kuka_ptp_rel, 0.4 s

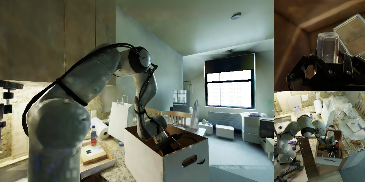R joints -7 38 -1 -118 -63 140 3, 534 -166 51, -4 -59 -81, -74 56 -37, 65. Camera -107 -349 498, 81 59 1, 59 -81 -1

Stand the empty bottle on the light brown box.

PTP_REL {A1 -3.47, A2 -14.90, A3 3.16, A4 -5.52, A5 10.75, A6 -2.44, A7 -12.75}
GRIP(26.3)
